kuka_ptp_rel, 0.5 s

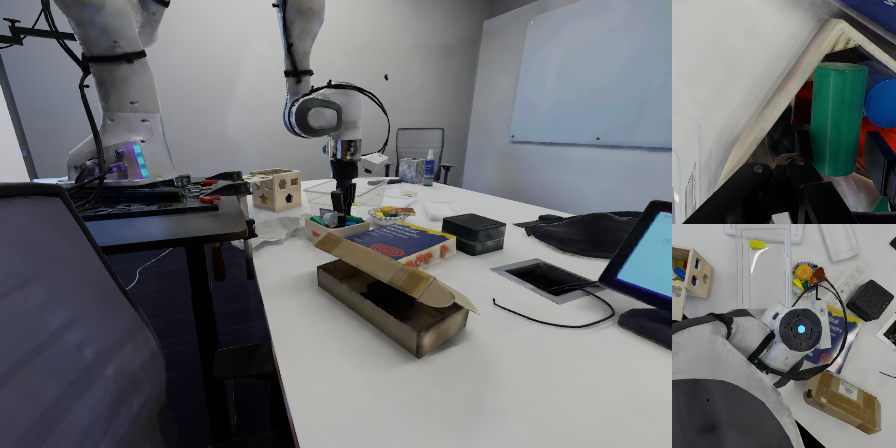R joints -14 42 3 -133 -10 176 -139, 474 -65 67, 2 2 -100, -69 -72 -3, 37. Camera 143 -812 315, 36 88 -31, 93 -38 0

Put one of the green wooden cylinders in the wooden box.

PTP_REL {A1 -0.17, A2 -0.05, A3 0.06, A4 -0.01, A5 -0.43, A6 -0.04, A7 0.33}
GRIP(37.6)
